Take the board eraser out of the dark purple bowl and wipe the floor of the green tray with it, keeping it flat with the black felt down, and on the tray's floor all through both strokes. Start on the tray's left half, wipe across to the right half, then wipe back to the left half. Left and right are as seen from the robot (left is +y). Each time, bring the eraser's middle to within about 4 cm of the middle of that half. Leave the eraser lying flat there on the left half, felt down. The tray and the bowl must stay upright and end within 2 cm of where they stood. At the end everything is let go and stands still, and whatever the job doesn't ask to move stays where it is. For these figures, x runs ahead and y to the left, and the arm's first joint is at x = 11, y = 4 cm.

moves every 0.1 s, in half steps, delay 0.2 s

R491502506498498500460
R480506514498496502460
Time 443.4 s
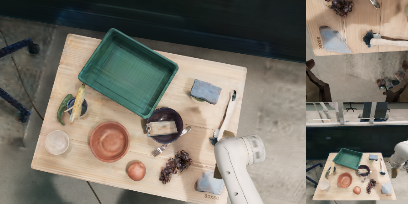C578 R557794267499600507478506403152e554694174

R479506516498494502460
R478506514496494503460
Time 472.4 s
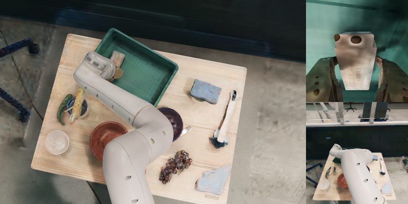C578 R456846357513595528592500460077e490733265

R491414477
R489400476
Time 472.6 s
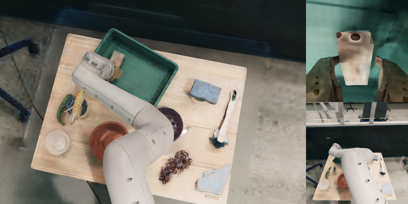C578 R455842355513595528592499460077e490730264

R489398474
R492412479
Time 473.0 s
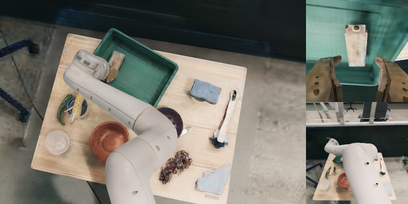C578 R453823350513595528592499460077e493718259

R502488498
hold
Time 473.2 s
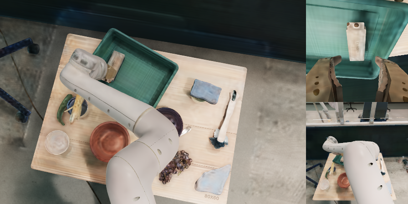C578 R452817348513595529592500460077e494714257

hold
hold
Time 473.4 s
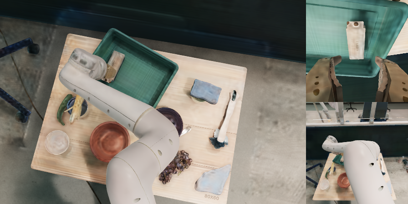C578 R452816348513595529592500460077e494713257

hold
hold
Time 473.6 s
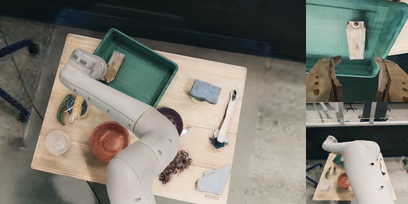C578 R452816348513595529592500460077e494713257

hold
hold
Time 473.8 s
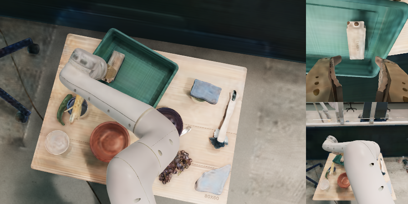C578 R452816348513595529592500460077e494713257

hold
hold
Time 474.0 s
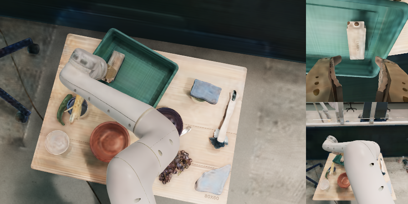C578 R453816348513595529592500460077e494713257

hold
hold
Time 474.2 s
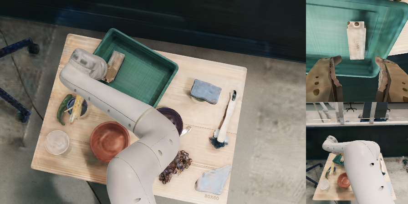C578 R453816348513595529592500460077e494713257

hold
hold
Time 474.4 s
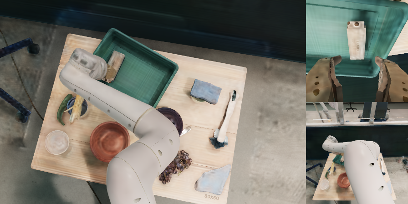C578 R453816348513595529592500460077e494713257

done
